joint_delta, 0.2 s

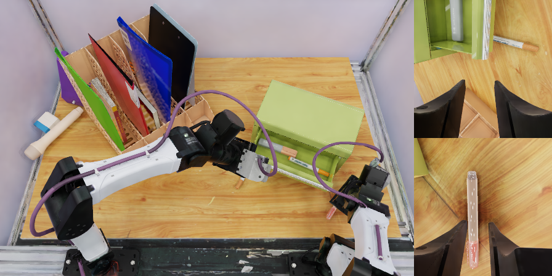R joints -25 50 17 -24 -1 15, 181 -380 20, 50 -22 -84, -60 -78 -15, 28. L joints -56 95 78 -31 8 61, 256 -67 179, 25 -64 -73, -79 30 -53, 35. Camera -167 7 972, 51 1 -86, 2 -100 -1

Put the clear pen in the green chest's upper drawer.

R505509513483497503501 L484372354608398514499
